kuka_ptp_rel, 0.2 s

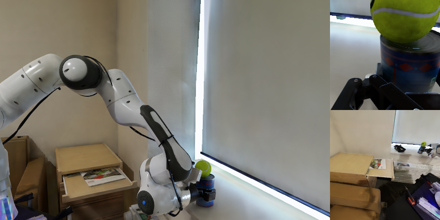R joints -47 53 -16 -103 133 113 27, 487 -577 104, 94 -26 -22, -27 -96 -1, 76. Camera -381 -818 529, 89 44 -12, 44 -90 1

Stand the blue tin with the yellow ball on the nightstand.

PTP_REL {A1 0.18, A2 -0.79, A3 -0.10, A4 -0.61, A5 -0.03, A6 0.20, A7 -0.06}
GRIP(35.9)
